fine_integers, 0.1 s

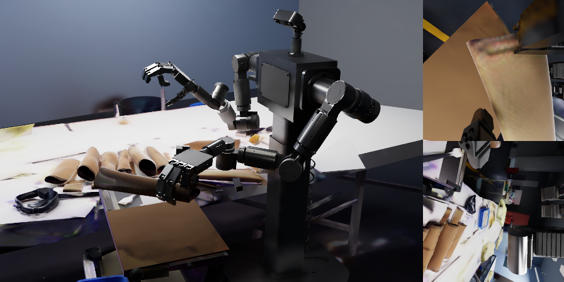R 511 -192 364, 79 14 -60, -60 35 -72, 106, tips -60 -37 150, -93 -156 147, -70 -177 144, -6 -90 64. L 594 286 148, 30 -21 -93, 46 89 -5, 81, tips -58 64 141, -78 164 130, -44 165 129, -11 105 32. Camera 946 1615 822, -32 -88 -34, -94 34 0
51064,-19207,36429,-13442,18134,-5073,10575,-6047,-3670,15046,-9324,-15579,14737,-6996,-17717,14405,-578,-9041,6428,59352,28593,14792,6428,27133,-1939,8112,-5783,6358,14066,-7844,16419,13032,-4417,16546,12939,-1128,10507,3205

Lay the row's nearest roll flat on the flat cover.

51064,-19207,36429,-13435,18132,-5070,10780,-6046,-3672,15045,-9289,-15527,14737,-6960,-17662,14408,-582,-9031,6395,54589,41087,8554,1871,28188,-2150,2971,-5821,6384,14067,-7818,16372,13031,-4397,16502,12931,-1118,10505,3237
